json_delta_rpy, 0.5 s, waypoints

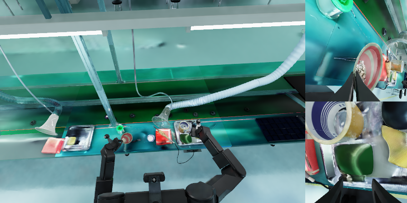R 488 -342 97, 27 27 -92, -13 -94 -31, 42. L 460 242 121, 63 -46 -63, 27 -62 73, 3. Camera -55 2 1228, 63 -2 -77, -6 -100 -2

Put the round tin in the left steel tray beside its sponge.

{"right": {"position": {"x": 29.6, "y": -109.1, "z": -14.7}, "rotation": {"roll": -9.2, "pitch": 3.3, "yaw": -8.5}}, "left": {"position": {"x": -5.4, "y": 110.3, "z": -2.8}, "rotation": {"roll": 2.1, "pitch": 2.4, "yaw": 11.4}, "grip": 0.00}}
